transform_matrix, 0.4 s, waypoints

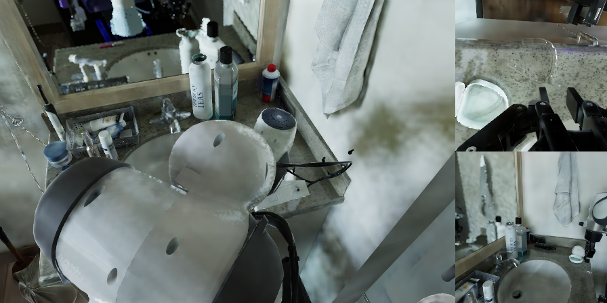R 301 -180 73, 10 7 -99, -24 97 4, 26. Camera -196 -47 853, 66 -8 -75, -11 -99 1
matrix: -0.966 -0.237 0.101 0.301 -0.231 0.971 0.067 -0.180 -0.114 0.041 -0.993 0.073; gripper: 0.026

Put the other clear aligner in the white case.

matrix: -0.931 -0.344 0.126 0.292 -0.339 0.939 0.054 -0.174 -0.137 0.007 -0.991 0.072
